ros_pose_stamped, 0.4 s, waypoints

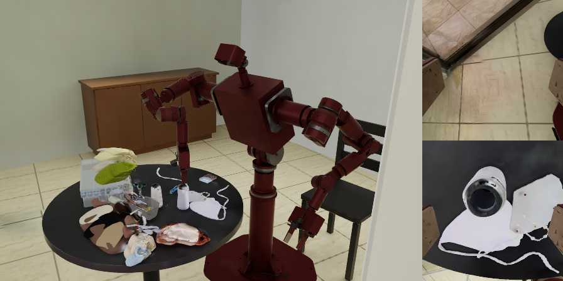R 489 -23 150, 0 0 -100, -52 -86 0, 74. L 267 406 -54, 68 0 -73, -25 -94 -23, 74. Base. Camera 1341 1178 850, -60 -72 -34, -77 64 0
right_pose: {position: {x: 0.4892, y: -0.0229, z: 0.1504}, orientation: {x: -0.963, y: 0.269, z: -0.001, w: 0.001}}
right_gripper: {position: 0.0739}
left_pose: {position: {x: 0.2674, y: 0.4064, z: -0.0536}, orientation: {x: -0.917, y: 0.159, z: -0.362, w: 0.060}}
left_gripper: {position: 0.0740}
base: {forward: 0.0000, left: 0.0000, turn_left: 0.000}

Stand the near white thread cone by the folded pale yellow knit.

right_pose: {position: {x: 0.4998, y: -0.0236, z: 0.1275}, orientation: {x: -0.963, y: 0.269, z: 0.000, w: -0.001}}
right_gripper: {position: 0.0736}
left_pose: {position: {x: 0.2672, y: 0.4065, z: -0.0536}, orientation: {x: -0.917, y: 0.159, z: -0.362, w: 0.060}}
base: {forward: -0.0002, left: -0.0001, turn_left: -0.001}
